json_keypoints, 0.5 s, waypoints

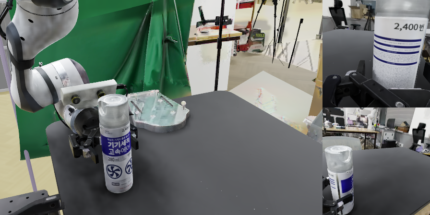R 315 279 92, 25 -97 0, -97 -25 1, 88. Camera 220 -231 442, 31 84 -43, 94 -35 0
{"arm": {"points": [284.6, 395.6, 92.2, 366.7, 292.8, 91.9, 262.3, 266.0, 93.1]}}

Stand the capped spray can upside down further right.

{"arm": {"points": [285.0, 394.9, 93.5, 365.4, 291.9, 93.4, 265.0, 265.7, 94.1]}}
